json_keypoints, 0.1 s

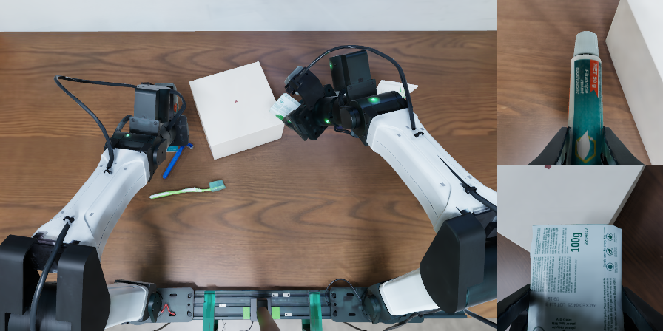R 407 -75 150, 39 49 -78, 76 -65 -4, 51. L 401 210 111, 61 2 -79, 4 -100 0, 22. Camera 65 33 788, 32 0 -95, 0 -100 0
{"right": {"points": [361.0, -133.2, 243.8, 380.5, -51.7, 151.0, 433.8, -97.9, 148.5]}, "left": {"points": [328.2, 207.6, 206.6, 401.9, 189.1, 111.4, 400.2, 231.1, 111.3]}}

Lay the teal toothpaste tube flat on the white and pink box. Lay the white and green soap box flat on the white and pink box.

{"right": {"points": [394.4, -97.5, 258.8, 429.8, -23.9, 164.7, 473.0, -75.4, 164.7]}, "left": {"points": [339.4, 177.1, 222.4, 417.0, 171.1, 129.0, 410.5, 209.1, 129.1]}}
